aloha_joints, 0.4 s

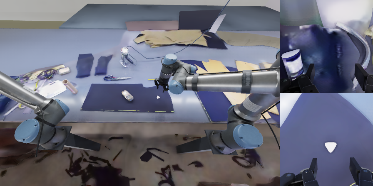R joints -29 -105 -106 -59 90 95, 379 -188 121, -1 0 -100, -58 -82 1, 54. L joints -22 -124 -75 -76 97 72, 350 1198 139, -14 -3 -99, -10 -99 5, 66. Camera -112 -14 770, 57 1 -82, 2 -100 1
[-0.382, -2.165, -1.301, -1.334, 1.693, 1.265, 0.76, -0.507, -1.834, -1.853, -1.028, 1.573, 1.666, 0.61]

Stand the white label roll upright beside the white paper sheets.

[-0.416, -2.341, -1.039, -1.406, 1.929, 1.040, 0.75, -0.507, -1.834, -1.853, -1.028, 1.573, 1.666, 0.61]
